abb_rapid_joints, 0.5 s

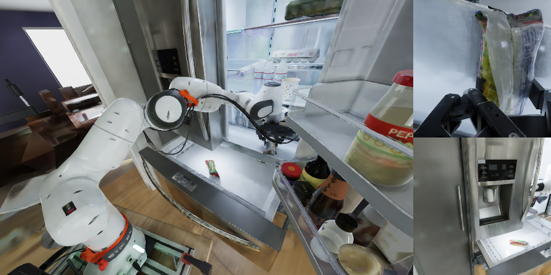R joints -19 55 -31 -66 29 123 -46, 635 -502 18, 13 -11 -98, 9 99 -10, 57. Camera -74 -431 535, 76 34 -56, 34 -93 -10
MoveAbsJ [-19.0,54.6,-30.6,-65.7,29.3,123.5,-46.1], vmax, fine, tool0;
g_MoveTo 56.5;

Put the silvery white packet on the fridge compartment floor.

MoveAbsJ [-19.0,54.4,-30.5,-65.7,29.3,123.0,-46.3], vmax, fine, tool0;
g_MoveTo 88.8;
